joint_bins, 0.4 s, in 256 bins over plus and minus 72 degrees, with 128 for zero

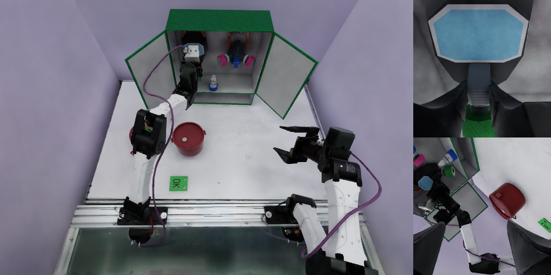R joints -15 40 45 -45 -32 89, 237 -241 230, 75 35 -57, -64 15 -75, 81. L joints -23 133 108 31 -21 1, 655 94 239, 100 -4 8, -4 -100 1, 26. Camera -107 37 850, 49 0 -87, -1 -100 0

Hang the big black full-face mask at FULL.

128 128 128 128 128 128 255 128 127 127 129 129 128 0
